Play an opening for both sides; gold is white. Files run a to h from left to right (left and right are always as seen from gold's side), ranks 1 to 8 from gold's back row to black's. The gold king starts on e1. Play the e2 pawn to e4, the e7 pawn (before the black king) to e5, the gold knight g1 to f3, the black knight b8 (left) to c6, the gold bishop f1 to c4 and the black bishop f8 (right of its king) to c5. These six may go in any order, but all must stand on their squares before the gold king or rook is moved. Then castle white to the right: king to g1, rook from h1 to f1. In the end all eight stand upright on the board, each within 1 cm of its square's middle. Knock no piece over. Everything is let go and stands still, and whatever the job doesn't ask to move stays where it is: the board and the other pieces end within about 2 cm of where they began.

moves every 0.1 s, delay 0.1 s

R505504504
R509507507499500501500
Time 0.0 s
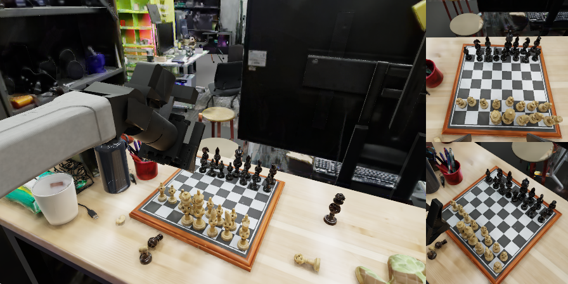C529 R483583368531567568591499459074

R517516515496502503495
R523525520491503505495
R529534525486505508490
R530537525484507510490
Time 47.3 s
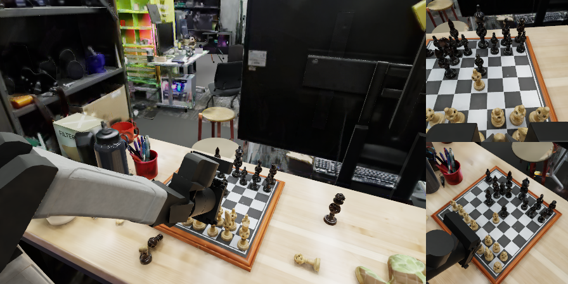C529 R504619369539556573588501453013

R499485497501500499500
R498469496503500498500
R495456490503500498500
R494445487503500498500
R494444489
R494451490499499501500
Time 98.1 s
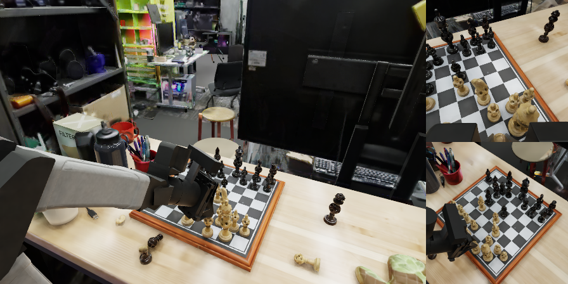C529 R502618369564556552564499423013

R507501505503502497500
R506504503502502498500
R506503502
R506502502
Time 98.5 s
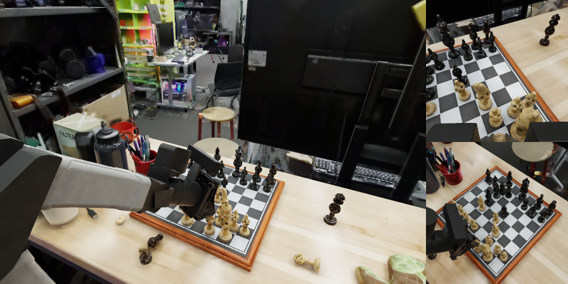C529 R503619370565554554564500423013

R506501502
R506501502
R506501501
R505501501
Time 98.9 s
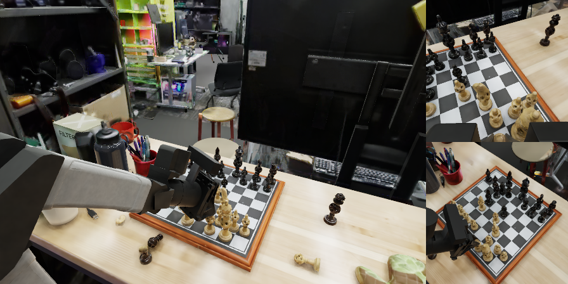C529 R503619370565553554564500423013

R505500501
R505500501
R505500500
R504500500
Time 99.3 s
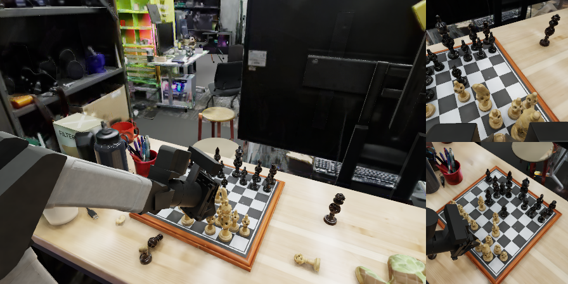C529 R503619370566553554563500423013

R503499500
hold
hold
hold
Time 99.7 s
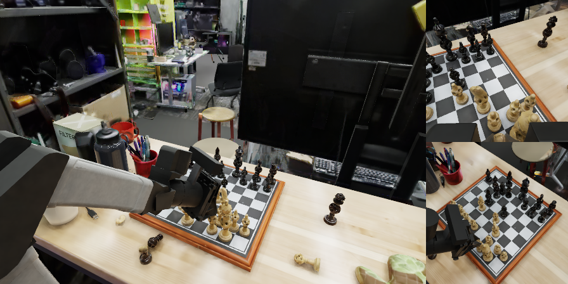C529 R504619370567552553562500422013

R500501500
R500502500
R500502500500499500516
R500501499500499500516
R499501500500499500512
hold
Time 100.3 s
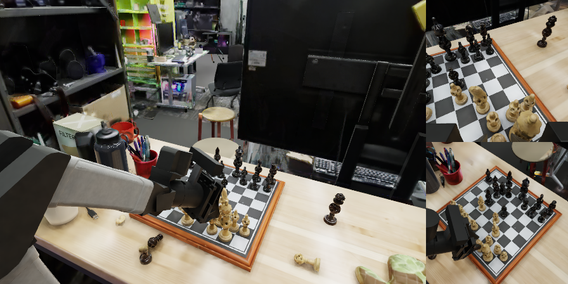C529 R504619370567552553562500422030

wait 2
R498501500
R493493498501499500500
R488486496503499499500
R482482491503499499500
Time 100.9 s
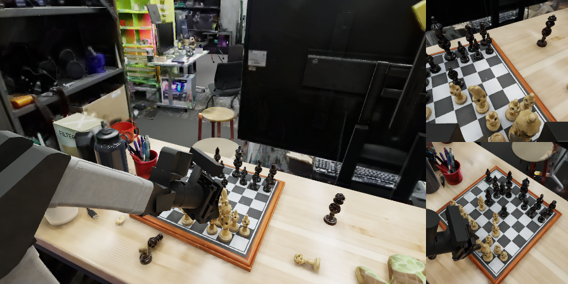C529 R504619370567552553562500422029

R478481487
R481479484
R484479480
R492478477497503501518
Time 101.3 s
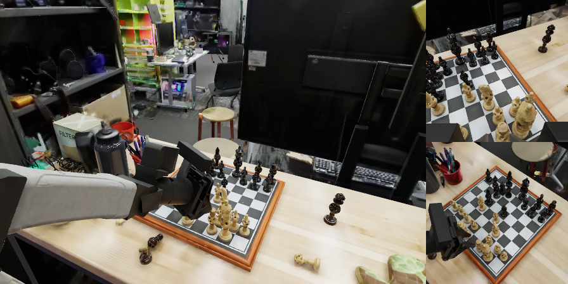C529 R499612368567548557564502423029

R497475477495502502518
R501473481495502502522
R504470485496501502511
R504474488497500502508
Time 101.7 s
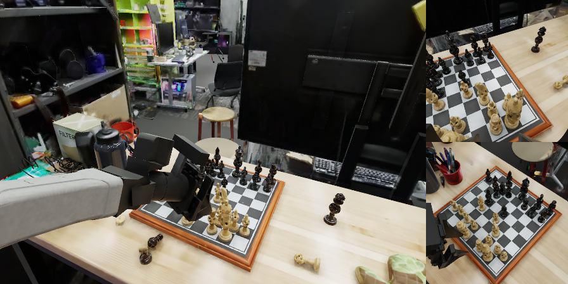C529 R497607363567550555563501422053

R502480490497499501500
R498488494497498501500
R497491496498498501500
R498491497
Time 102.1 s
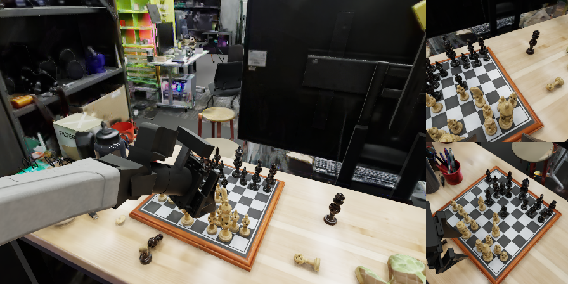C529 R499602360567552553562500421060

R499489499
R500488500
R500487500
R500488500
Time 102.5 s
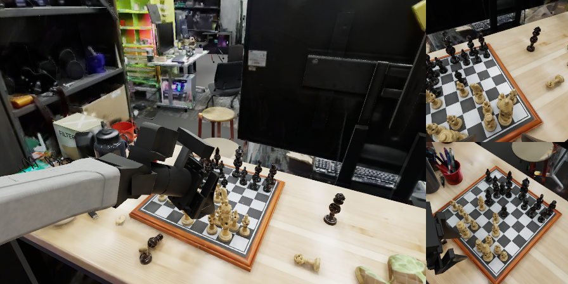C529 R498602359566554553562500422060

R500492500
R500498499
R500502499
R500503499
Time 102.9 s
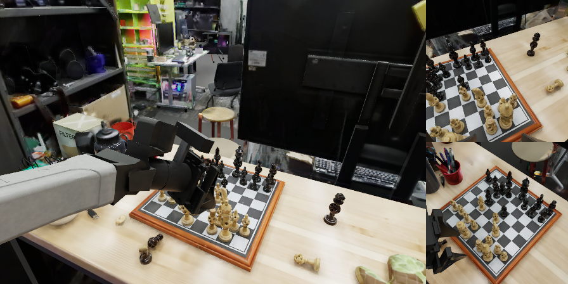C529 R499599360566552554563501422060

hold
hold
hold
hold
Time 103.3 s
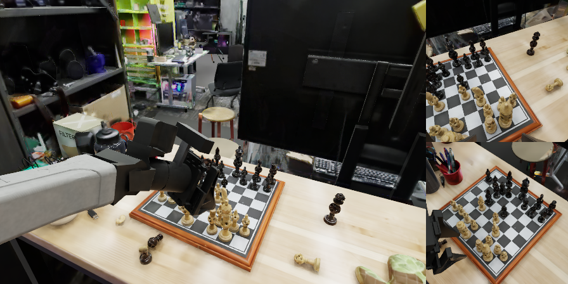C529 R499599359566552554563500422060

hold
hold
hold
hold
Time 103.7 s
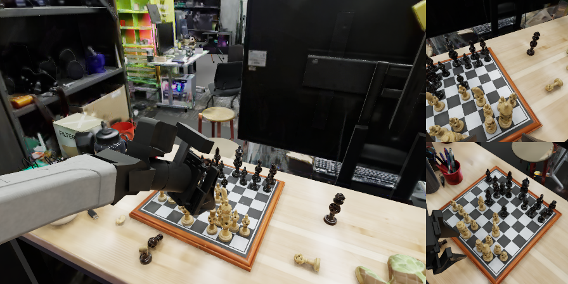C529 R499599359566552554563500422060

hold
hold
hold
hold
